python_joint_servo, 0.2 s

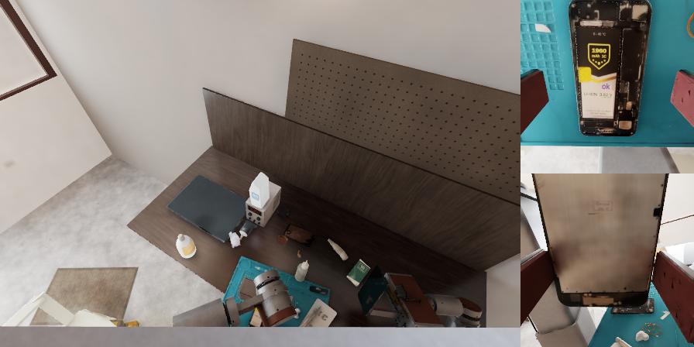R joints 95 -77 -58 -41 83 125 -109, 238 -310 242, 4 99 15, 94 2 -33, 65. L joints -87 -114 155 -65 13 86 -48, 257 -23 63, 1 0 -100, -34 -94 -1, 80. Torso joints 364. Base. Camera 62 -1 981, 64 -1 -76, 0 -100 1
right.servo_j([1.662, -1.344, -1.012, -0.722, 1.454, 2.181, -1.909])
right.gripper.move(0.065)
left.servo_j([-1.525, -1.989, 2.709, -1.133, 0.228, 1.497, -0.832])
left.gripper.move(0.080)
torso.move(0.364)
base.move(0.000, 0.000, 0.000)

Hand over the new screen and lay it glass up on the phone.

right.gripper.move(0.055)
left.servo_j([-1.525, -1.988, 2.714, -1.232, 0.222, 1.598, -0.815])
